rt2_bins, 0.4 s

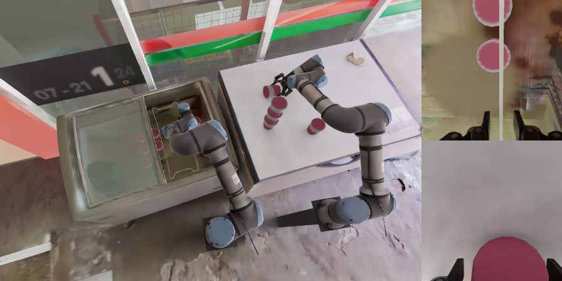R 793 -190 596, -12 71 -70, -99 -16 0, 87. L 672 408 310, -27 -1 -96, 16 -99 -3, 29. Camera 3 350 1839, 38 -6 -92, -15 -99 0

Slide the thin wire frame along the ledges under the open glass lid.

0 128 128 128 128 128 128 1 130 127 128 172 130 127 166
